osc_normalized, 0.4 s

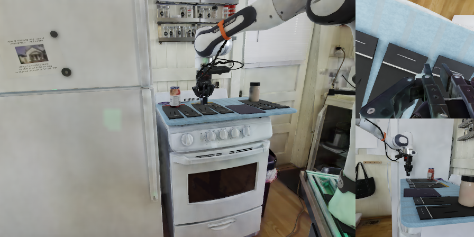R 268 565 119, 1 0 -100, -81 58 -1, 18. Camera -641 331 311, 88 37 -28, 38 -92 -4

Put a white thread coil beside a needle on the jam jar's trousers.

[-0.317, 0.515, -0.050, -0.004, 0.002, -0.333, 1.00]
